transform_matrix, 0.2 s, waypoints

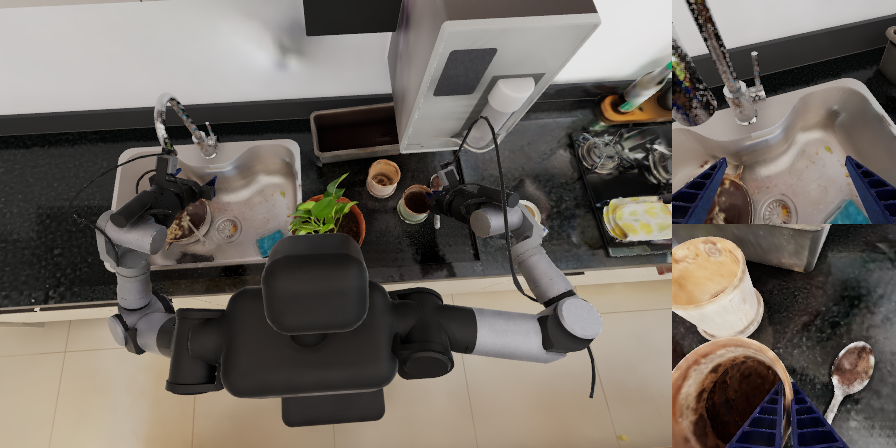R 391 -365 85, 62 35 -70, 42 -90 -7, 8. L 443 310 201, 79 -23 -56, -28 -96 -1, 103. Camera -6 -50 1058, 31 -2 -95, -7 -100 0
right matrix: 0.660 0.424 0.620 0.391 0.251 -0.903 0.349 -0.365 0.708 -0.075 -0.702 0.085; gripper: 0.008
left matrix: 0.537 -0.285 0.794 0.443 -0.169 -0.959 -0.229 0.310 0.826 -0.011 -0.563 0.201; gripper: 0.103

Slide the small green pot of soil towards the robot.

right matrix: 0.661 0.423 0.620 0.385 0.251 -0.903 0.349 -0.365 0.707 -0.075 -0.703 0.089; gripper: 0.000
